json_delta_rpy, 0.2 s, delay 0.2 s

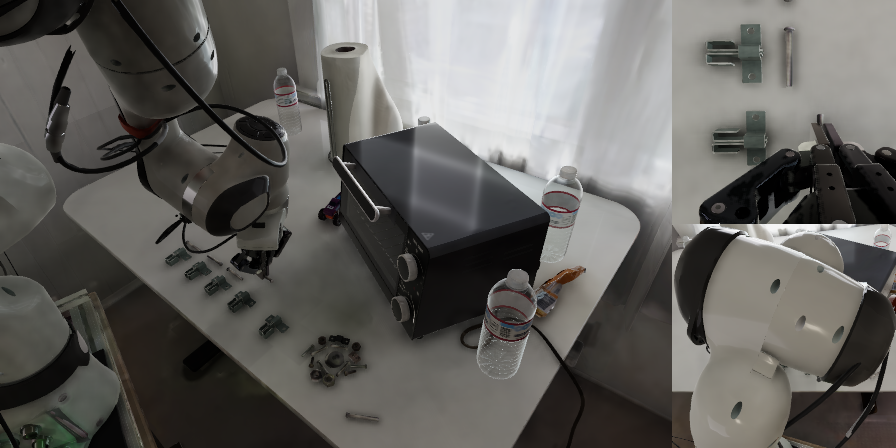R 349 111 32, -8 25 -97, 96 29 -1, 5. Camera 190 -541 647, 35 70 -62, 86 -51 -9

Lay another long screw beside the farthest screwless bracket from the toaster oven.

{"arm": {"position": {"x": -3.2, "y": -1.0, "z": -3.3}, "grip": 0.00}}
